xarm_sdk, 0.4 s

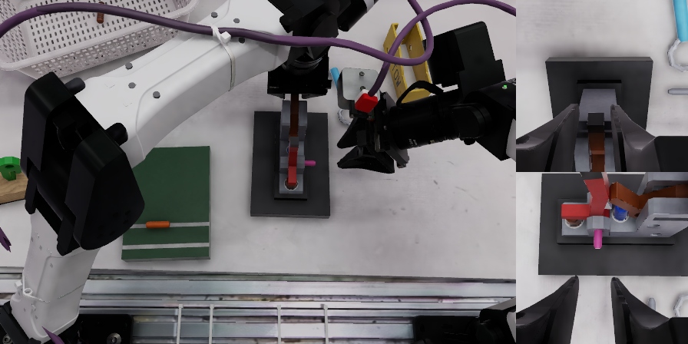R 251 -99 105, 2 82 -57, 100 -3 -1, 26. L 351 -30 114, 43 -1 -90, -3 -100 0, 28. Camera -3 17 690, 36 1 -93, 1 -100 -1
right.set_servo_cartesian([250.9, -98.8, 105.4, -179.4, -55.6, 87.9])
right.set_gripper_position(268)
left.set_servo_cartesian([351.2, -30.4, 114.4, -179.8, -25.5, -1.7])
left.set_gripper_position(280)

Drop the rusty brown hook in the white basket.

right.set_servo_cartesian([251.0, -98.7, 105.4, -179.3, -55.6, 87.8])
left.set_servo_cartesian([351.3, -30.5, 113.8, -179.8, -25.5, -1.7])
left.set_gripper_position(0)
